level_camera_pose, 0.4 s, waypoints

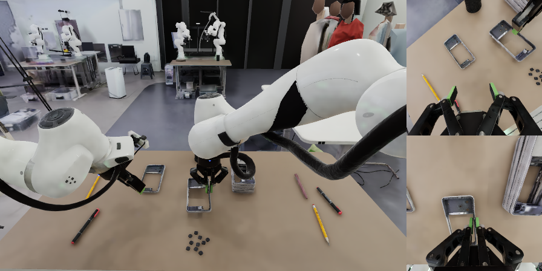R 21 542 637, 1 100 1, 100 -1 3, 5. L -227 475 576, 19 87 45, 84 9 -53, 81. Camera 585, 0 46 89, 100 0 0
R505636409501600501600499503005 L443619394519587545584509447081

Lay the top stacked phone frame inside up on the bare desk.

R504641409501600502600499503000
